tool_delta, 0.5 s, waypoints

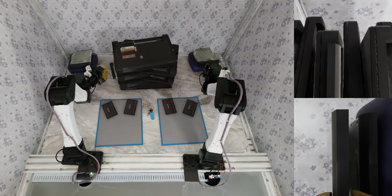R 388 736 677, 26 18 95, 4 98 -19, 11. L -262 755 636, 63 1 78, 1 -100 1, 33. Camera 853, -1 87 50, 100 1 0

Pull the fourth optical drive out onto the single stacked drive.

R501499504503502501489 L501494496500498498500
